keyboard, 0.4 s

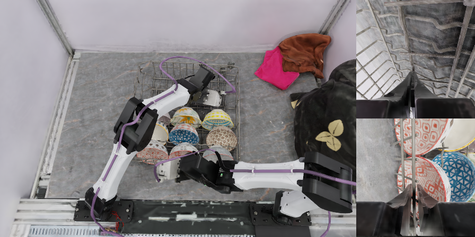R -3 888 308, -61 64 47, 8 -54 84, 11. L 31 933 638, 13 82 55, -20 57 -80, 0. Camera 978, -2 88 48, 100 2 0

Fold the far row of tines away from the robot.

R> a1 f2 s5 k1 q1 x11 L> a7 f21 w6 q1
